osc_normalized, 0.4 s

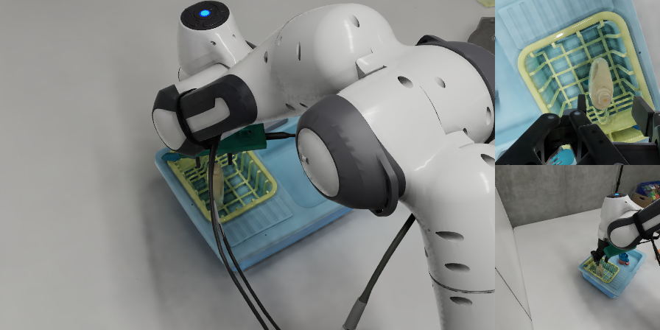R 611 201 166, -1 0 -100, 10 100 0, 50. Camera -176 321 1316, 55 -12 -83, -23 -97 0

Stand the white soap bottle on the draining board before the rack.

[-0.002, 0.000, -0.145, 0.000, 0.000, 0.000, -0.14]
